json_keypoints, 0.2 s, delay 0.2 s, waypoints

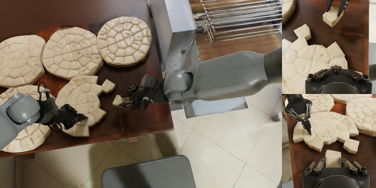R 465 68 70, 22 61 -76, 94 -35 -1, 35. L 432 217 28, 9 -52 -85, -98 -17 0, 0. Camera 138 47 947, 36 -6 -93, -17 -98 0
{"right": {"points": [437.7, -5.0, 160.8, 438.8, 78.0, 70.0, 490.3, 58.9, 69.7]}, "left": {"points": [420.7, 280.0, 130.1, 421.8, 215.7, 28.2, 441.5, 219.2, 28.2]}}

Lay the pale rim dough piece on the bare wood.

{"right": {"points": [442.3, -116.2, 156.0, 478.2, -46.9, 61.0, 514.4, -85.8, 61.2]}, "left": {"points": [420.1, 280.4, 131.2, 421.1, 216.1, 29.3, 440.8, 219.6, 29.3]}}
